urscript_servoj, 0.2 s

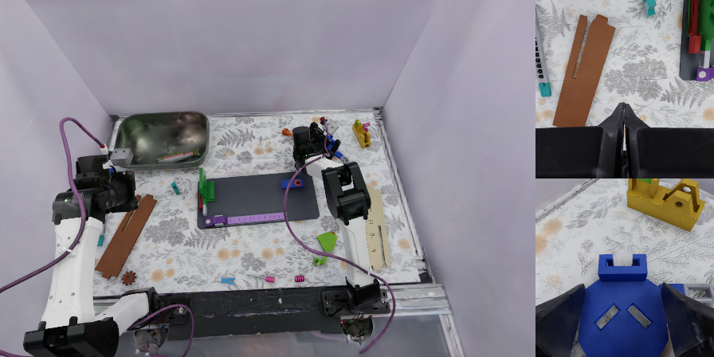R joints 14 139 91 16 60 28, 577 -300 43, 63 -74 -25, -76 -65 0, 81. L joints 6 69 73 -61 3 4, 270 326 225, 56 1 -83, 2 -100 0, 0. Camera -81 -27 966, 48 -3 -88, -4 -100 1
servoj([0.2522, 2.4185, 1.5924, 0.2748, 1.0548, 0.4885]) # right
rq_move(36) # right
servoj([0.0970, 1.1961, 1.2826, -1.0593, 0.0504, 0.0746]) # left
rq_move(255) # left

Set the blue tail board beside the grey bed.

servoj([0.2216, 2.4468, 1.6143, 0.3141, 1.0046, 0.4566]) # right
rq_move(33) # right
